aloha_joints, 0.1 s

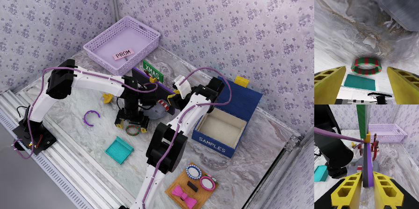R joints 9 129 117 -64 -61 -75, 449 -91 177, -1 88 -48, 100 1 1, 19. L joints -44 130 103 -66 13 -73, 287 -7 21, -19 -13 -97, 53 -85 1, 84. Camera -68 -481 1057, 42 38 -82, 67 -74 -1
[-0.760, 2.269, 1.791, -1.149, 0.231, -1.277, 0.91, 0.150, 2.244, 2.041, -1.121, -1.059, -1.310, 0.21]

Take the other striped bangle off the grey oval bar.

[-0.808, 2.160, 1.795, -1.078, 0.025, -1.175, 0.91, 0.150, 2.244, 2.041, -1.121, -1.059, -1.310, 0.20]
